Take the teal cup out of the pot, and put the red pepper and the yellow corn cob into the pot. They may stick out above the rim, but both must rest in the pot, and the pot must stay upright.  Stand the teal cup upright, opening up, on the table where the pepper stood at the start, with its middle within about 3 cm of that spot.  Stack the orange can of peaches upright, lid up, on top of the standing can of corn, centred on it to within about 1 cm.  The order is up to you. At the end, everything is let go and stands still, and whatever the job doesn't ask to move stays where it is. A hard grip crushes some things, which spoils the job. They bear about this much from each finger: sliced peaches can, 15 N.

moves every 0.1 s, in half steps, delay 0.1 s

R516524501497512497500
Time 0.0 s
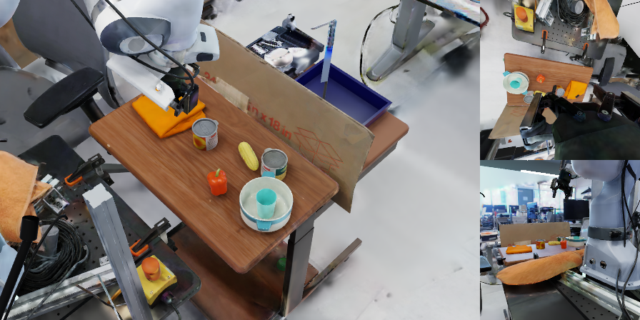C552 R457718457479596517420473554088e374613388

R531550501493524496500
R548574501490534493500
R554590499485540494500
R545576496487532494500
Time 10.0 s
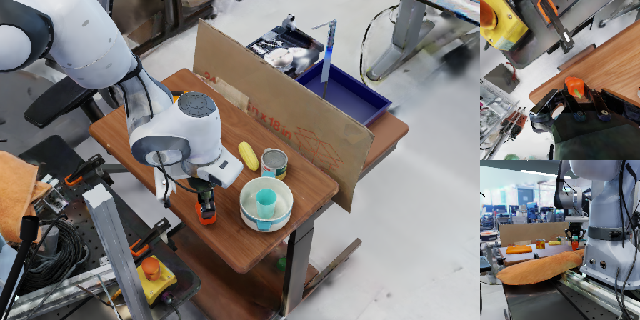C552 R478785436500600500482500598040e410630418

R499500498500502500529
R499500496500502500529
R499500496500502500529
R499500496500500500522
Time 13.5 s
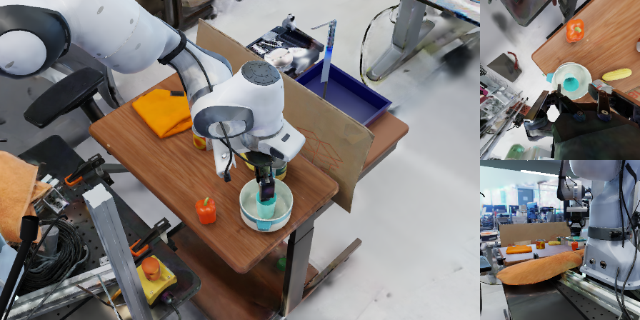C552 R511770441503600499485501599068e416635420

R508506502502496509500
R504504501502494509500
R501504502502494507500
R499504502502496507500
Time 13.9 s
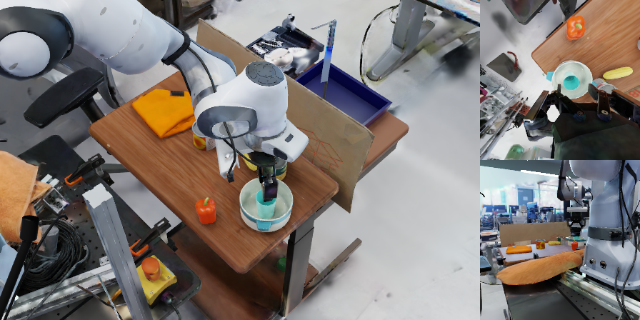C552 R512770441503600500484501599068e417636420

R502504501500496506500
hold
hold
hold
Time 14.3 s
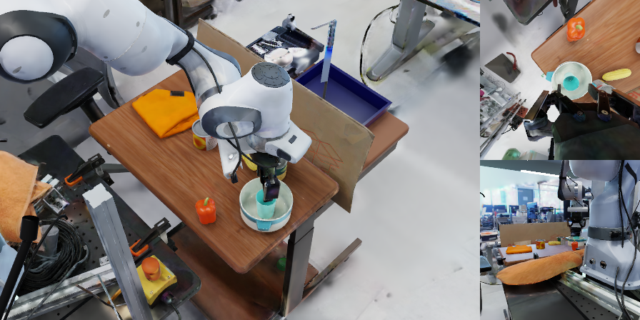C552 R512771441499600500482500598068e418637419

hold
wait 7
R501520496
R502542494
R502556494
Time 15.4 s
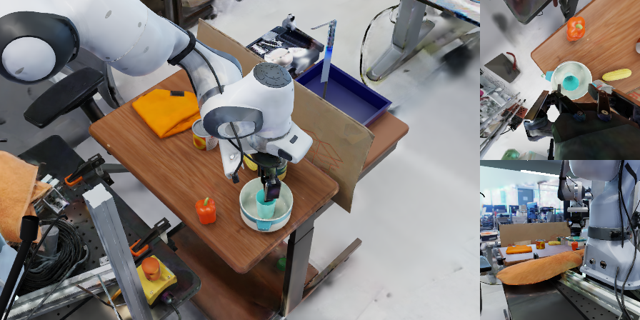C552 R512772441499600500482500598068e419638419

R505564497
R512558503
R515548506504502495500
R517532507504502495500
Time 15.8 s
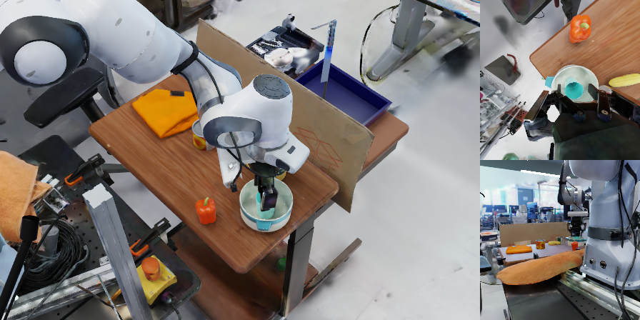C552 R510779440497600498482501598068e421641421

R517518507504500495500
R517508507504500495500
R515504506504500495500
R513504506504500495500
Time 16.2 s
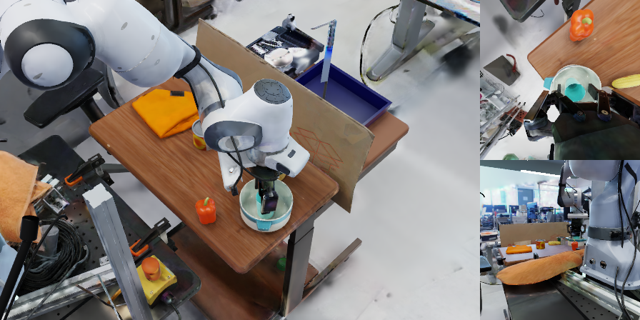C552 R511782440497600498482501598068e423643422

R511506505504500495500
R510506503
R506506502
R502504501501500498460
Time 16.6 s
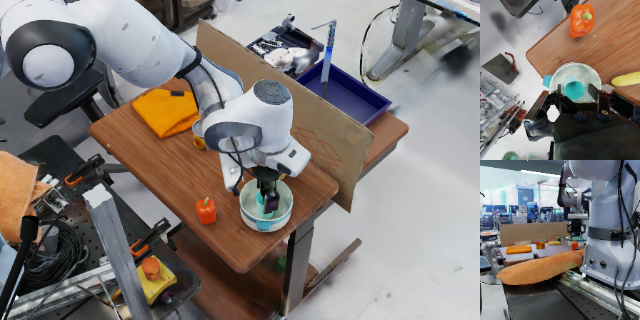C552 R512782440499600500482500598068e423643421

R500500500501500498460
R499498502500500500460
R498498501500500500460
R498498499500500500460
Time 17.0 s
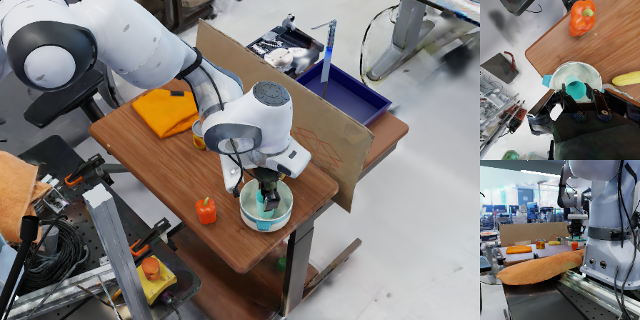C552 R513783440500600500482500598049e423643422

R498498499500500500460
R498498499500500500460
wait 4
R498464499
R498430499
R488388505
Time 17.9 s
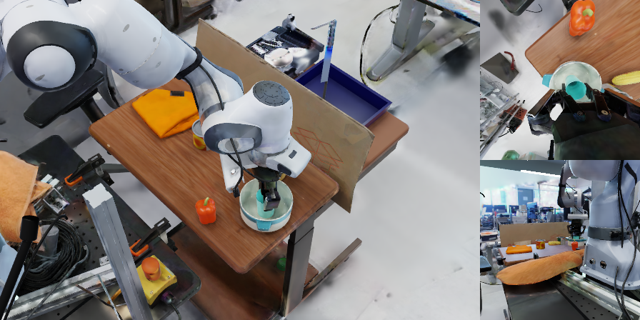C552 R513782441500600500482500598049e423642421

R474358505499498504490
R442380515496496505490
R414414523495496505490
R394452530495496505490
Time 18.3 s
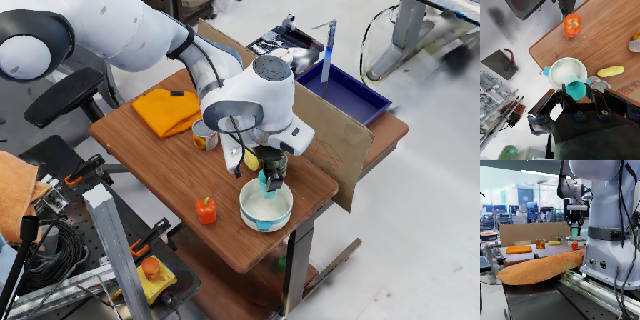C552 R512764445502600503479497598049e415634418

R407480519493498504490
R412494518493500502490
R417500520494500500490
R414502525494500498490
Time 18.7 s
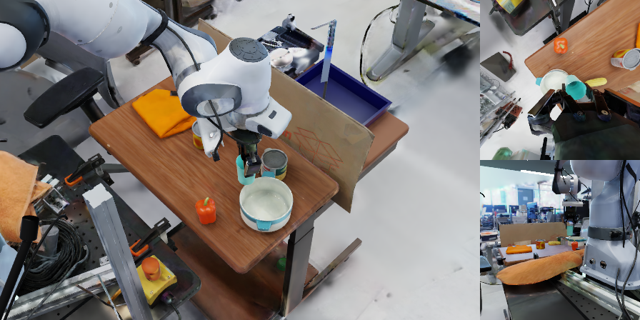C552 R500762450499600502477497597049e409629418

R432500520
R439518518495500496490
R446538516497500497490
R448552514497498497490
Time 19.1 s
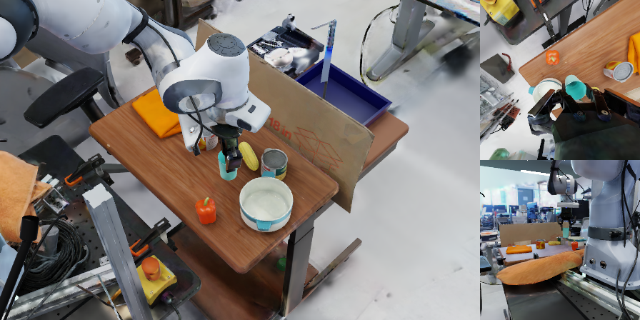C552 R490765455499600502474498597049e405627418

R459546511
R475548507
R490548505
R497548503
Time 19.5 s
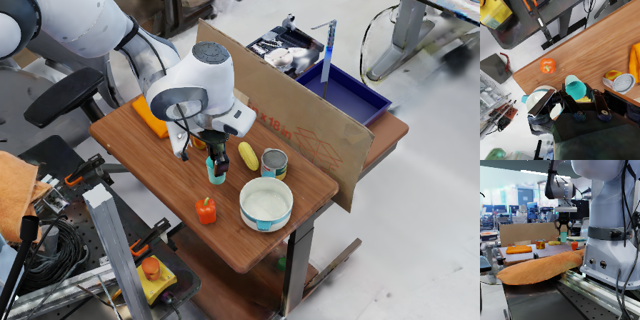C552 R483773457499600501472499596049e406628421

R501546502498504499490
R501538502
R506530502
R508526502
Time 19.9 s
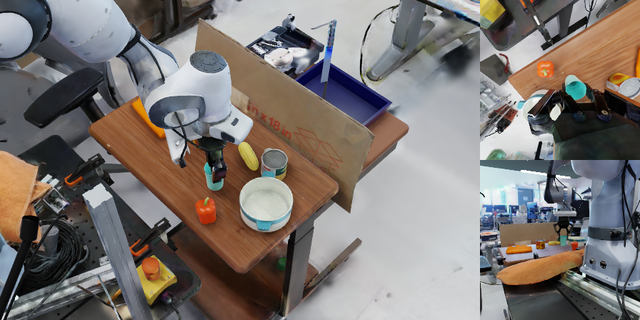C552 R482778457499600500472499596049e407631423

R510522503
R510524503
R512524503
R512520503
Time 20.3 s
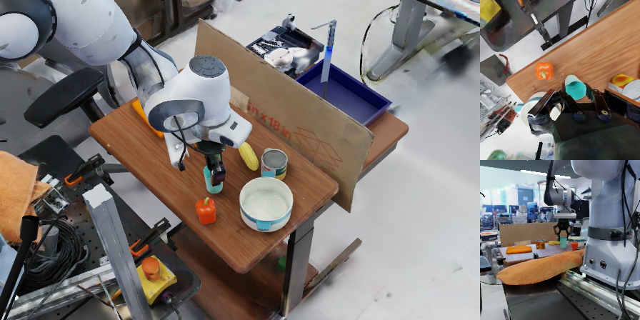C552 R482781457499600500473500596049e409632424

R512516503
R513510504
R513506504
R513504504
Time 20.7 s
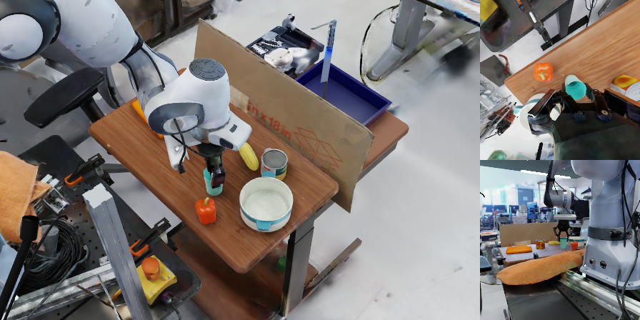C552 R482782457499600500473500596049e409633425

R512504503
R510504503
R506504502
R502504501
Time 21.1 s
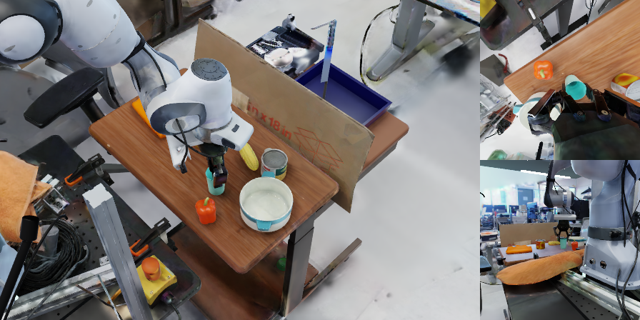C552 R483783457500600500473500596049e410634425

hold
hold
hold
hold
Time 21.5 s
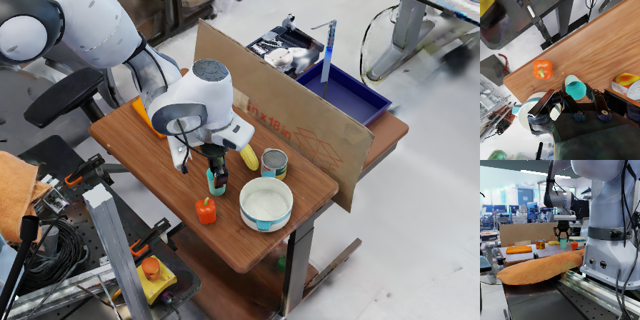C552 R483783457500600500473500596049e411634425

hold
R500498500500498500523
R500498500500498500523
R500498500500500500523
R498498499500500500516
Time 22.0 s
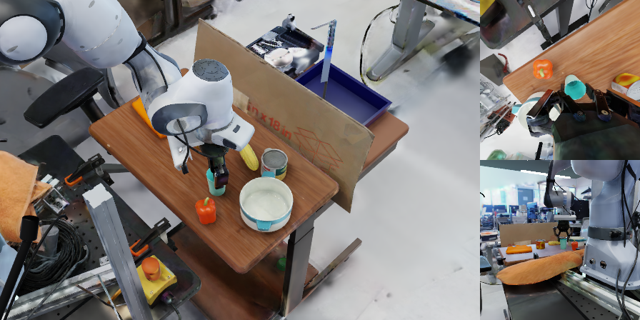C552 R484783457500600500473500596060e411634425

R498498499500500500507
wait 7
R498472499500496500500
R498446499500492500500
R501438502500476500500
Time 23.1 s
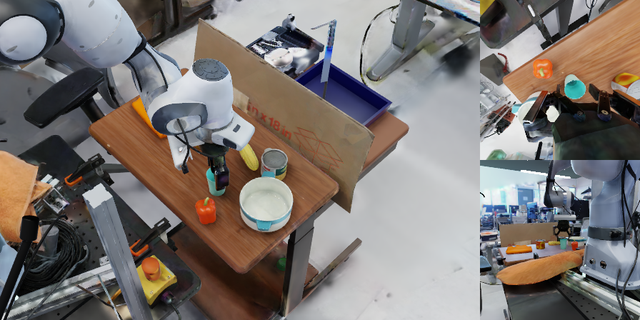C552 R484782458500600501472499596072e410633424

R499438504498462501500
R503452505495452503494
R507466510495448503494
R514480516495446503500
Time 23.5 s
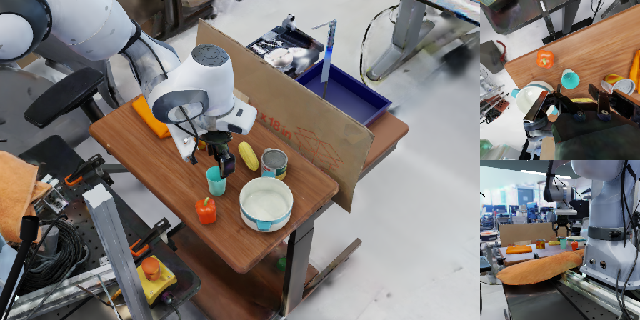C552 R485774460501600502453499588065e407630422

R521486523495446503500
R524492524495446503500
R528496527495444503500
R530504527495444503500
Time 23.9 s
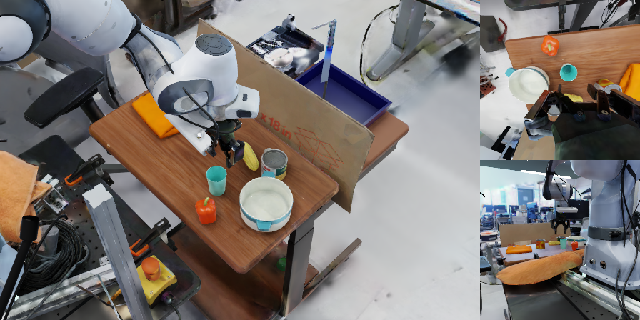C552 R488770465501600502431499572065e408630421

R532508528495444503500
R534512528495444503500
R534514528493444502500
R534516528493446502500
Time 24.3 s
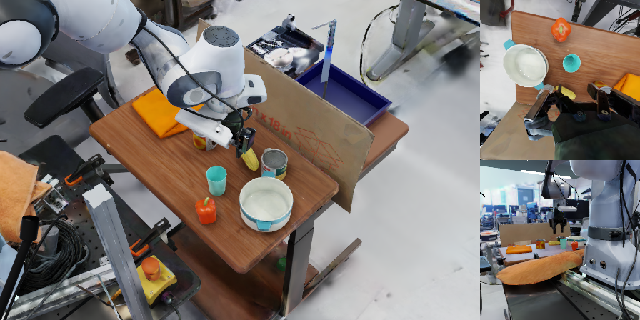C552 R492770469501600502414500551065e411632422

R533516530493446502500
R533518530495446503500
R533518530495444503500
R534522528495444503500
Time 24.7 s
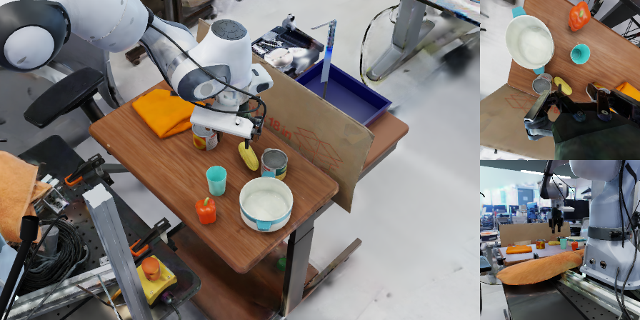C552 R495770474501600502404500529065e413635423

R534524528493444502500
R534528528493444502500
R532532528493446502500
R524530519495462503500
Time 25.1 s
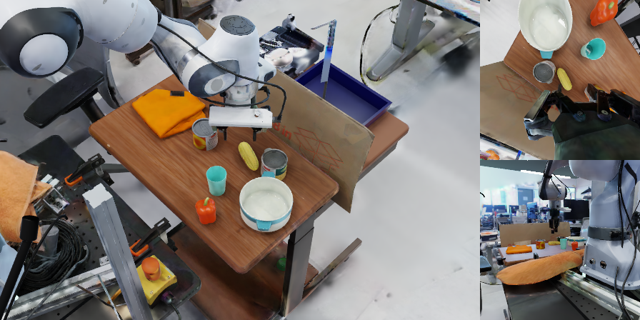C552 R499771478501600502400501501065e417638424

R521534514495464503500
R518534511495466503500
R516534509495466503500
R513528506495474503500
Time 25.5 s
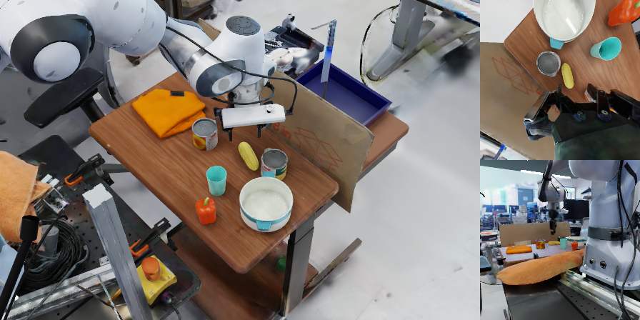C552 R501774481501600502402501481065e420642425

R510528503495476503500
R508530500495476503500
R506532500494474500500
R506534500494474500500
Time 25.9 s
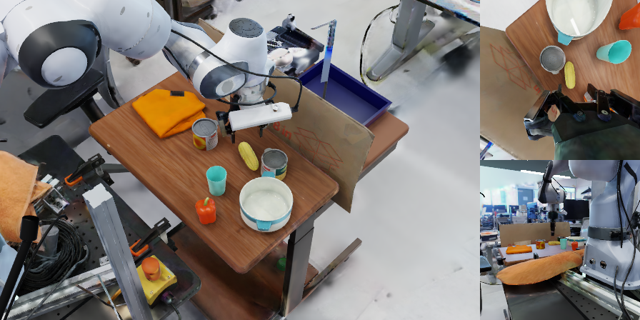C552 R502776482500600502404501471065e422644425

R506530500496480501500
R506524502496486501500
R508518500498492501500
R507516498
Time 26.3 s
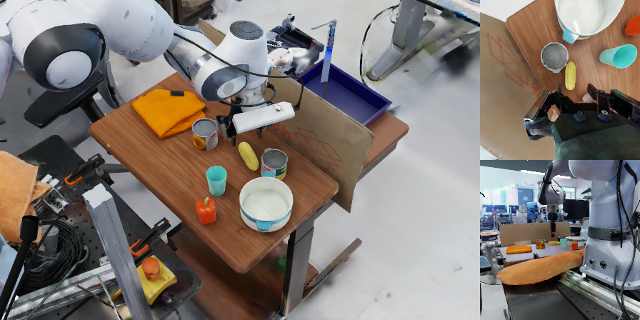C552 R502778482500600501407500462065e423645425

R507514498
R505516497
R504514499
R502510501
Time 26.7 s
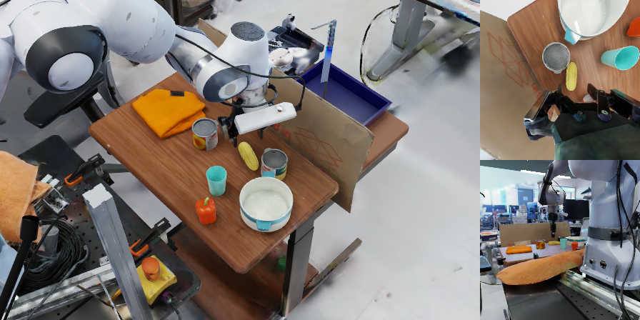C552 R503779482500600501408500461065e424646425

R500506500
hold
hold
R499496498
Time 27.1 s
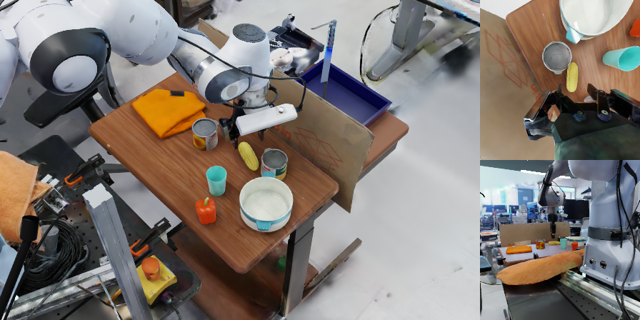C552 R503781482500600500408500461065e425647425

R498496499
hold
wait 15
R500526492
R501550488498502499500
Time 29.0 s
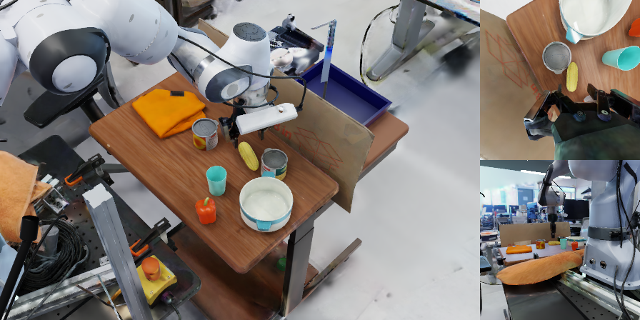C552 R503780482499600500408499461065e425647425

R505566489
R510576495
R516572501
R522564504504502495500
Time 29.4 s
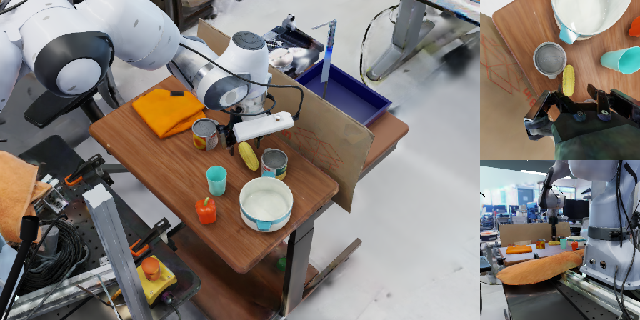C552 R500788480497600498408496462065e426650426

R525544507504502493500
R529528508504500493500
R529518508504500493500
R529514508502500494500
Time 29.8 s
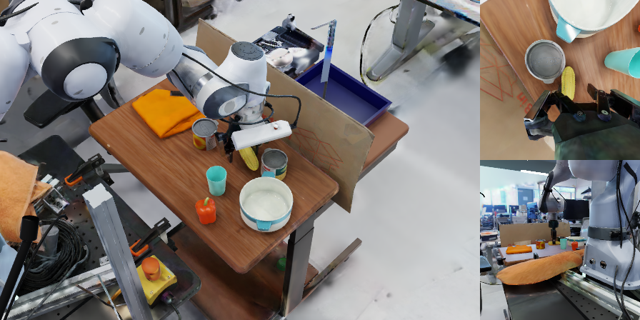C552 R500791480497600499407497462065e427652427

R529514508502500494500
R527516508502500494500
R523516507
R515514506
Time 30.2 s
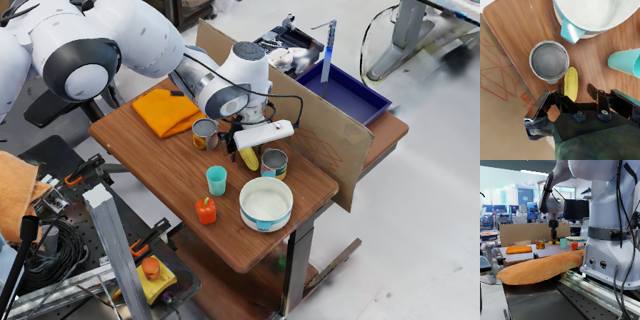C552 R503792480499600499407499463065e428653427

R507510504501498498460
R503502503501498498460
R499498502500498500460
R498496501500498500460
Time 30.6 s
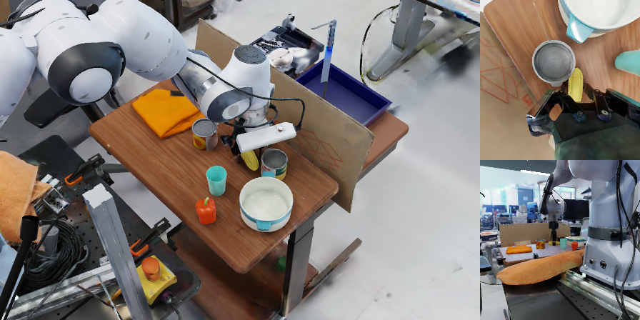C552 R504794481500600500407500463048e429655428

R496496499500498500460
R497496497500500500466
R497496497500500500470
R497496497500500500470
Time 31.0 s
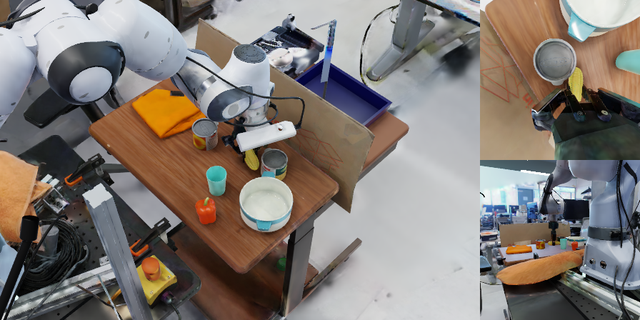C552 R504794481500600500407500462029e429655428

R497496497500500500470
R497496497
R497496497
R497496497
R495496496
R494466498
R494438498
R499400489501506496490
R499374475502512492490
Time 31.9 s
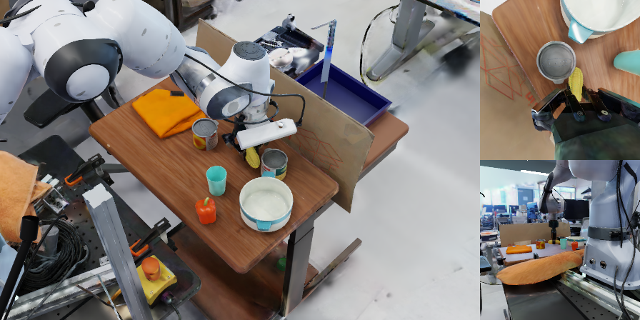C552 R505790481502600500407502463029e427652427

R501376440502518492490
R502388411502522492490
R503424395502522492490
R504456391504522493490
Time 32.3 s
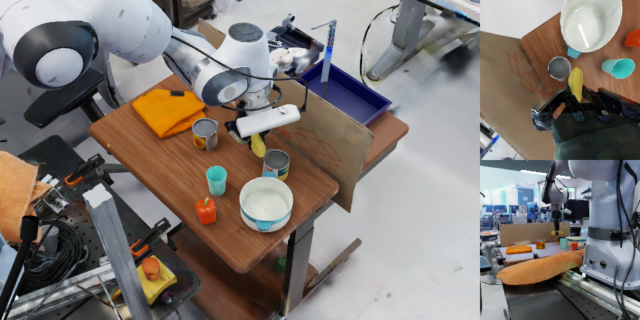C552 R509771472508600501406508468029e421640421

R505480402504520493490
R508496407506518493490
R512502414506516493490
R514502423506514493490
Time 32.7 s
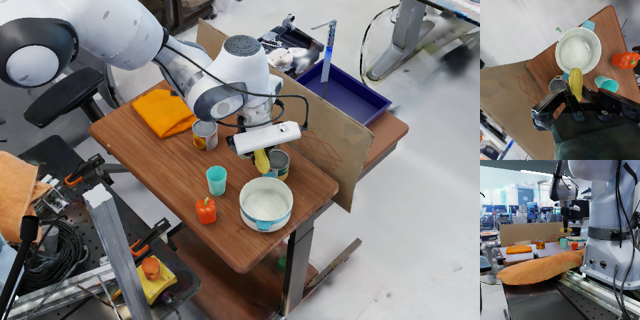C552 R511769458512599501404512475029e418635416

R510500445506510493490
R508506457505508495490
R507510469505508495490
R508512473505506497490
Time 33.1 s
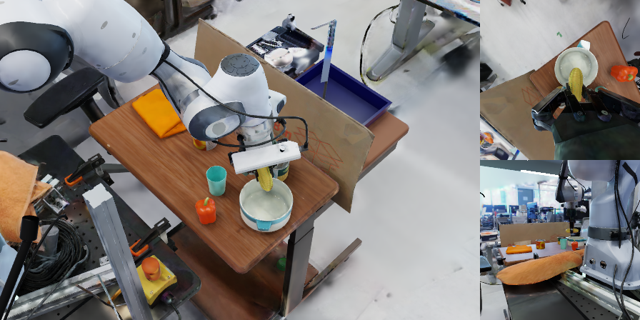C552 R513770447516599501403516482029e418634413

R507512475503506497490
R508512479503504497490
R509512484
R510512486505504497490
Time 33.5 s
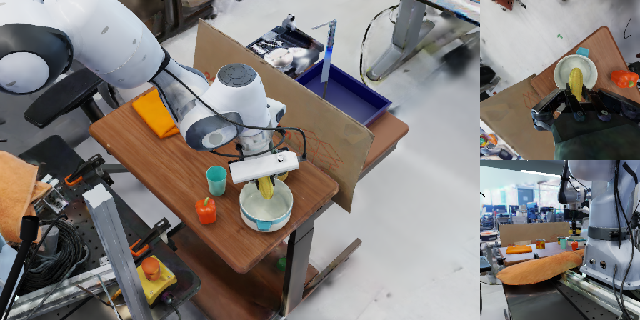C552 R513771444518598501403518484029e418634412

R512512487
R513514485
R512512489
R509512496
